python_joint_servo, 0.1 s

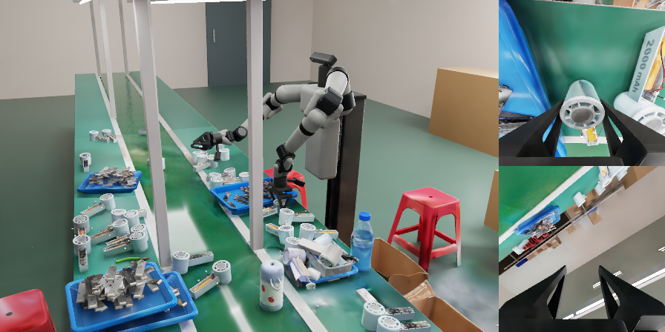R joints 3 76 -21 -125 -91 27 -9, 519 -273 219, 99 13 -9, -5 83 56, 54. L joints -77 47 -114 -107 -45 -14 -39, 256 156 45, -1 1 -100, -6 100 1, 57. Camera 952 1704 839, -32 -88 -34, -94 34 0
right.servo_j([0.053, 1.321, -0.371, -2.187, -1.580, 0.469, -0.148])
right.gripper.move(0.054)
left.servo_j([-1.345, 0.816, -1.995, -1.862, -0.792, -0.240, -0.674])
left.gripper.move(0.057)

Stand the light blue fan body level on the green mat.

right.gripper.move(0.055)
left.servo_j([-1.341, 0.811, -1.994, -1.855, -0.795, -0.237, -0.680])
left.gripper.move(0.017)
